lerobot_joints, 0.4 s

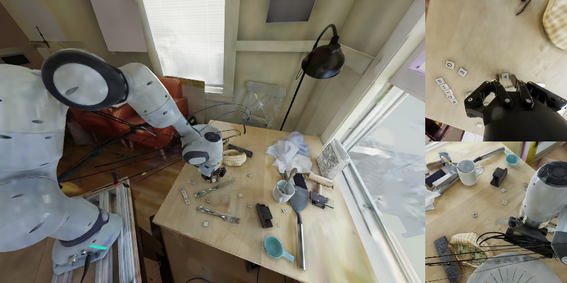R joints 19 35 -15 -127 26 160 90, 533 9 13, 1 0 -100, 96 -28 1, 39. Camera 330 -358 709, 35 64 -68, 87 -49 -2
{"j1.pos": 19.2, "j2.pos": 34.6, "j3.pos": -15.4, "j4.pos": -127.3, "j5.pos": 25.9, "j6.pos": 159.6, "j7.pos": 89.9, "grip.pos": 45}

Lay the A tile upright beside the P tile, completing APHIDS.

{"j1.pos": 19.8, "j2.pos": 34.6, "j3.pos": -16.0, "j4.pos": -127.0, "j5.pos": 25.2, "j6.pos": 158.5, "j7.pos": 90.3, "grip.pos": 0}
